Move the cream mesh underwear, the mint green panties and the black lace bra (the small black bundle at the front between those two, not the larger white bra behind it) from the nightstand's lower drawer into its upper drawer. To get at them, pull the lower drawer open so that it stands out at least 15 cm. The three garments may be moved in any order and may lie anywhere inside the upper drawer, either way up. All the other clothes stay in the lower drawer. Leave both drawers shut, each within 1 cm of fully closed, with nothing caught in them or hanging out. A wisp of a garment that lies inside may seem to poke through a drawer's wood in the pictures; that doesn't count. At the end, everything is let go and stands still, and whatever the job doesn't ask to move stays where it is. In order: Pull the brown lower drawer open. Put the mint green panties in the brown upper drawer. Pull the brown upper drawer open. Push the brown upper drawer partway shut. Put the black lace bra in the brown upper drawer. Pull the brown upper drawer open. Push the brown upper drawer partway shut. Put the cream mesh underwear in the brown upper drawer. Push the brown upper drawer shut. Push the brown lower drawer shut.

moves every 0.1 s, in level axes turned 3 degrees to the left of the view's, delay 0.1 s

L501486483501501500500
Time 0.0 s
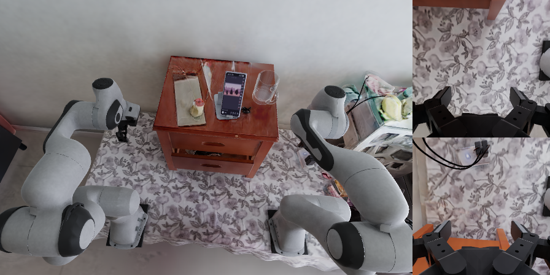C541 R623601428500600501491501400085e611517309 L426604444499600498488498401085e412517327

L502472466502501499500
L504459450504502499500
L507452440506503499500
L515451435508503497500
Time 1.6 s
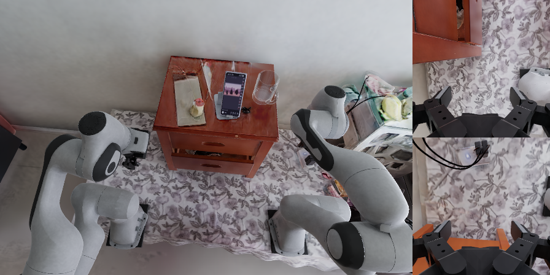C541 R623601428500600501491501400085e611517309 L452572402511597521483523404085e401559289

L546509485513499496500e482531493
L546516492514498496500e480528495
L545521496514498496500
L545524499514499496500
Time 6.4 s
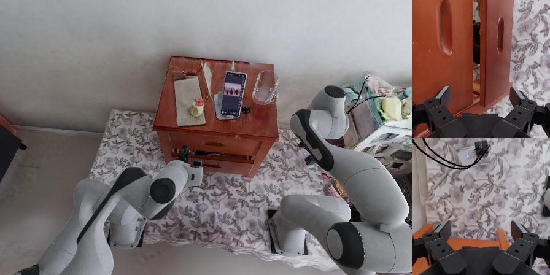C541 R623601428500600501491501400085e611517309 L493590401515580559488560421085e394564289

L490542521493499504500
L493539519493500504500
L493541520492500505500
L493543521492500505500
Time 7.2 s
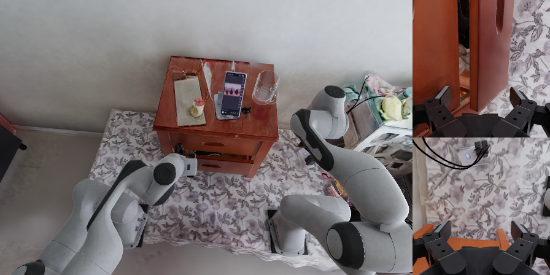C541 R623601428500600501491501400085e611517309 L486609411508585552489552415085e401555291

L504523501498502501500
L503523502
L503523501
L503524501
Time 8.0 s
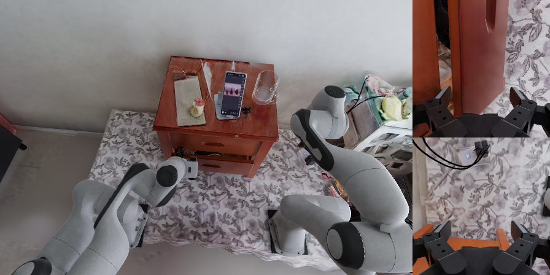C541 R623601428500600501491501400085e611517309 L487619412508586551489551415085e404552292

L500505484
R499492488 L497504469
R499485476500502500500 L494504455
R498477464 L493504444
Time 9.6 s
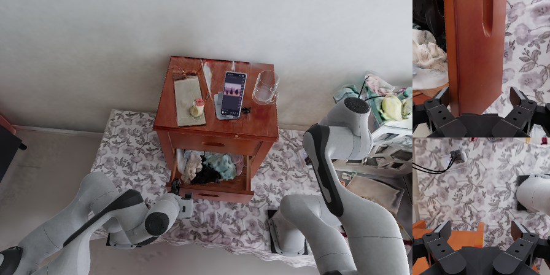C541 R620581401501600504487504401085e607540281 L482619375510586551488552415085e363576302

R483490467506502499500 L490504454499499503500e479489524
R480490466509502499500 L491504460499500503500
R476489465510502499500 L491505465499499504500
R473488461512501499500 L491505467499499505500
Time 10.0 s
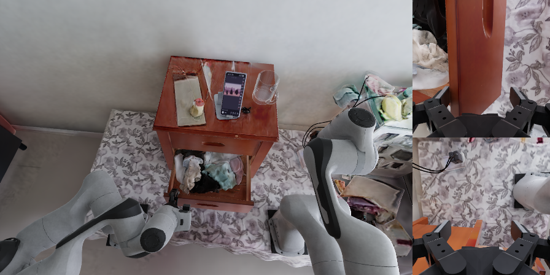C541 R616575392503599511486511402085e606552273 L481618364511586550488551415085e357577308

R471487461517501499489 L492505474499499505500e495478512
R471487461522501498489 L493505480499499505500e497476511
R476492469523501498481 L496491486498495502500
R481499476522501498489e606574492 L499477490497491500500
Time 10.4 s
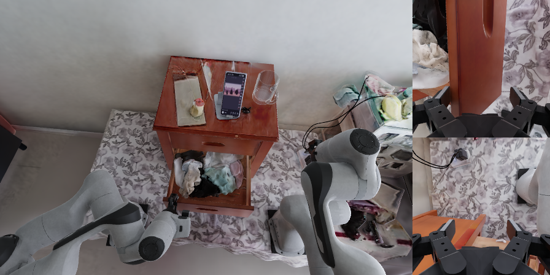C541 R609569383505597526487526404073e608569267 L480618360511585551489552415085e355576310

R486505483520501499491e684550527 L501465493496487498500
R488508490519500499486e739529572 L514466499494485497500e531468480
R488508495520499499487e758514616 L526471506493483497500e546460471
R486506499522497500489e738506644 L532479509492483498500
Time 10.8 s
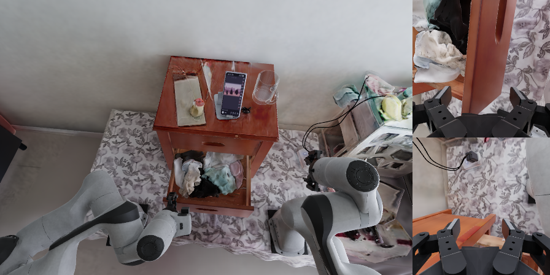C541 R606568377510591540486541410056e630583267 L482609359512586549501550413085e358573308

R485504500524498499485e701504662 L540483511491482498494
R486502501527499499487e656504662 L545485511491482497494
R488501501527500499490e611504646 L545486509490483497500
R491500502522501500500e572501617 L547486509489482496500
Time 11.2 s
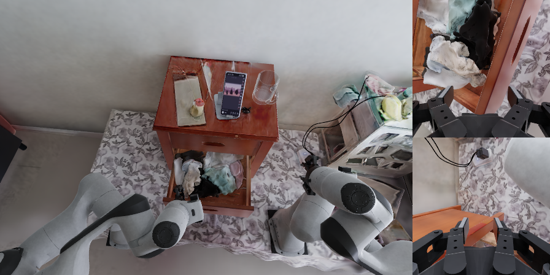C541 R603568376510584554490554417036e676584292 L492603364508588547519545413079e373565299

R495501502515501501500e541498585 L548487509487481494500
R499502503508502500500 L538491505489485495500
R503502503504504499500 L532493507489483495495
R505501503503505498500e505489522 L528496507489481494495
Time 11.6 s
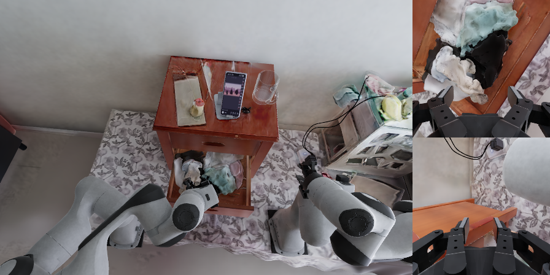C541 R600568376506576565491565425036e693584321 L502598369506591542537537415078e390556294

R505501503502505498500e505487526 L524497509488478493495
R504501502502504498500 L522498511488477493500
L516499507490483496500
Re506487537 L514500506491484497500
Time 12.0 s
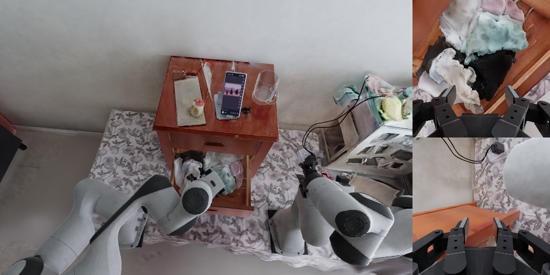C541 R601568377509574566489567426036e694582325 L508597374505593536556527422072e400551293

Re505489537 L512501503491484497500
L511501502491485497500
L508502500492489498500
Re501492527 L507502499492490499500
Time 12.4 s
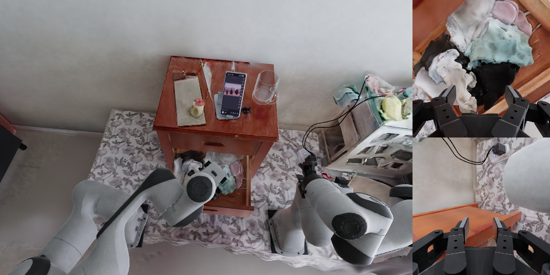C541 R601569377511573567489568428036e695579334 L510596377505594532569520430072e406549294

R502498501e501492525 L507502499492490499500
L508501500492489498500
L508501500492489499500
Re499493525 L507501499493491499500
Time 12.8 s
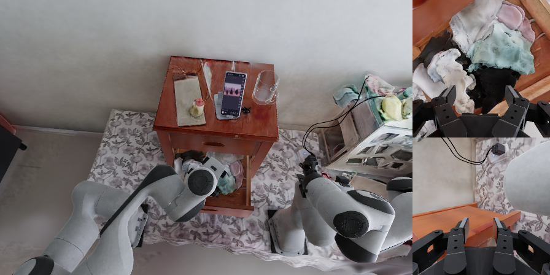C541 R602568377510574566489567427036e695577341 L511596379505595530576516437072e409548294

Re499493526 L506501498493493500500
L506501495494496500500
L505501494494497501500
L505502493495498501500
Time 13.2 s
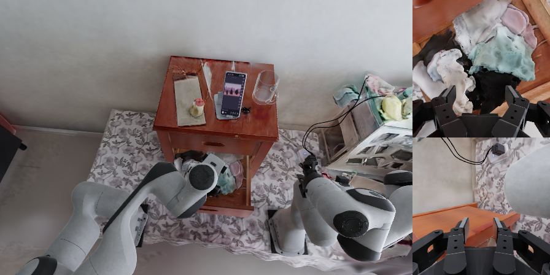C541 R602568377510574566489567427036e695576346 L512596381505596528580513441072e411547294

L504502493495499501500
L504502493495499501500
L504502494495499502500
L504501495496500502500
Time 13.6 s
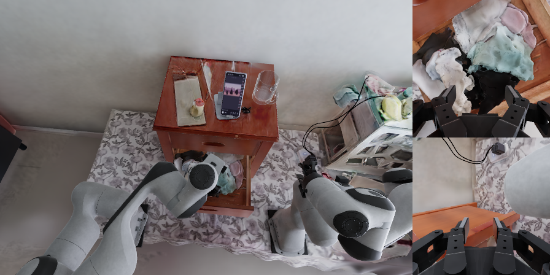C541 R601568377510574566489567427036e695575348 L512596380504596527580512442072e411547294

L503501497
L502501498
hold
hold
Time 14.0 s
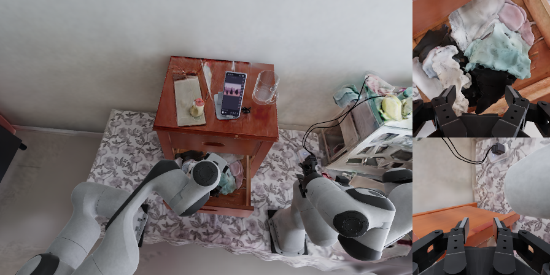C541 R601568377510574566489567427036e695575348 L513597379503597524580512442072e413545295

hold
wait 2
L512504505502498502492
L526508510502496505492
L538511515503495508495
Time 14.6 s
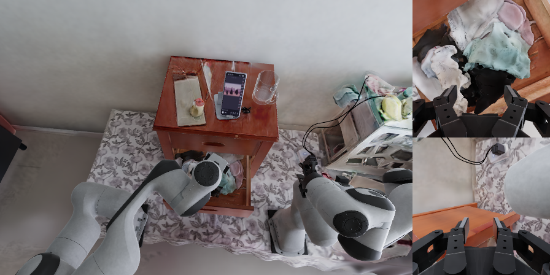C541 R602568377510574566488567427036e695575348 L514597379502597524581513442066e415545296

L535509515502496507500
L538508517501495508500
L539507516501495508500
L541507515501495509500
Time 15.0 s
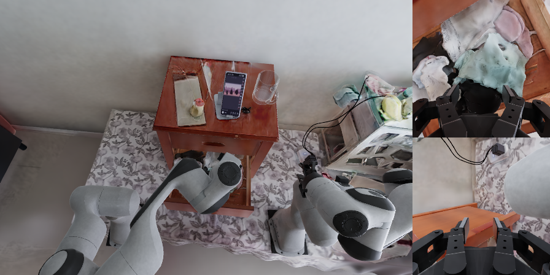C541 R602568377511574566488567427036e695575348 L524602383494596526582520447064e429543298

L534505512501496508500
L530503511501496508492
L525501509501497507492
L522500508501497506495
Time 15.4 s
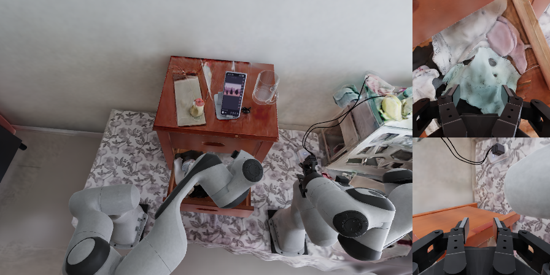C541 R602568377511574566488567427036e695575348 L535605386485595527583527450058e443542304

L519500507501497505500
L515500506501498505500
L512499505501498504500
L510498505501498504500
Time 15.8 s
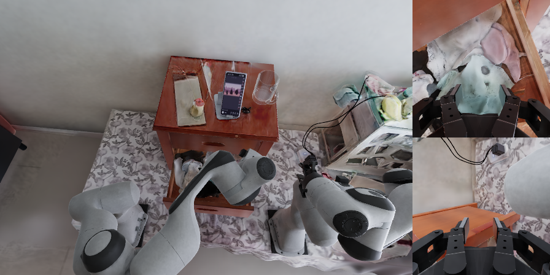C541 R602568377511574566488567427036e695575348 L541606388481594527583530453055e451542307

L508498504501498503500
L507498505501499503500
L507498505501499503500
L505498504501499503500
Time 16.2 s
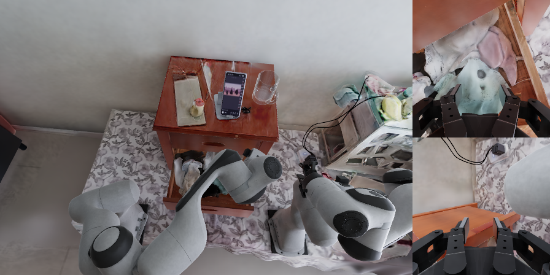C541 R602568377510574566488567427036e695575348 L544607389478594527583532454055e455543309

L503498503
L500497503
L499497503
L498496502
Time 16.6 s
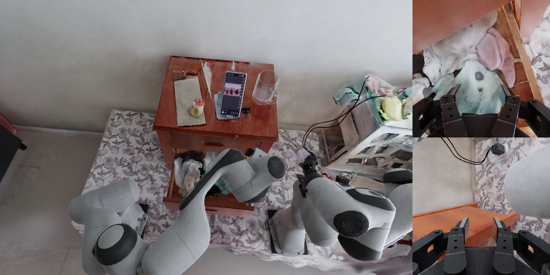C541 R602568377510574566488567427036e695575348 L545607389477594527582533454055e457543311

L498497502
L498497501
hold
hold
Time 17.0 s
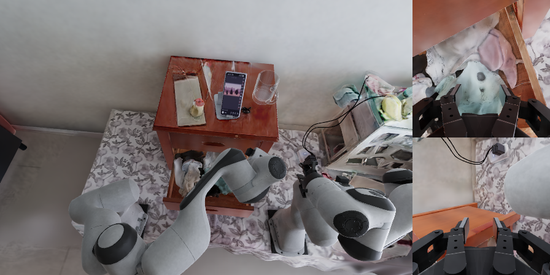C541 R602568377510574566488567427036e695575348 L545607390476593528582535455055e457543311

hold
hold
hold
hold
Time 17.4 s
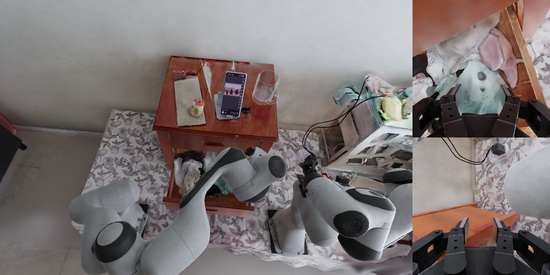C541 R602568377510574566489567427036e695575348 L545606390476593527582535455055e457542312

hold
L501510505504501499500
L501518509506502497500
Re498496516 L501523510507502497500
Re497495521 L500525510507502497500
L499523508506501497500
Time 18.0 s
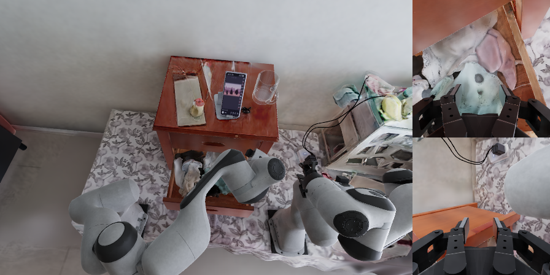C541 R602568377510574566489567427036e695575348 L545610390476593529582535454055e457543311

L500521506505501497500
Re495492528 L500520505504501497500
Re495491528 L500520505503501497500
L500516505503501497500
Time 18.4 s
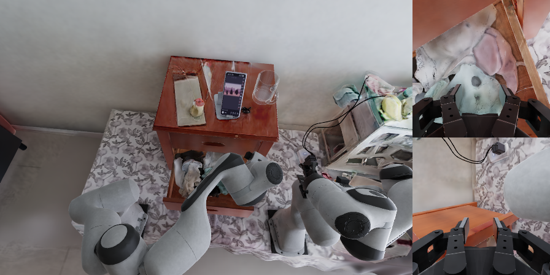C541 R602569376509574567489567427036e695575353 L545615391476592531581536455055e457544310

R498499501 L500514505503500497500
R498498500 L499513505503500497460
R500498499 L499513505503500497460
R501498499 L498513505503500497460
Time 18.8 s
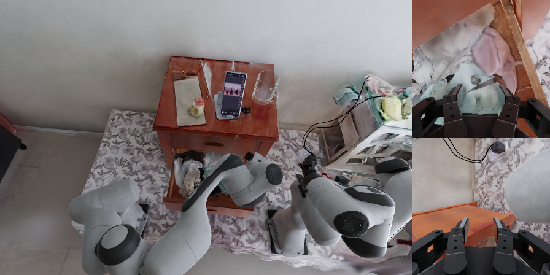C541 R601569377509574566489567427036e693574359 L546615390477592532581536454047e457545310

R501498499 L496514506502500498460
R502499500 L494514507502499499468
R502500500 L494514507502499499473
L494514507502499499474
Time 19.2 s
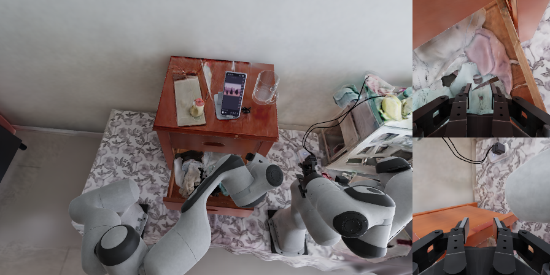C541 R601568377510574566489567427036e693572359 L547615390478592532581535454026e457545310

L494514507502499499475
L493514507
L493514507
L493515507
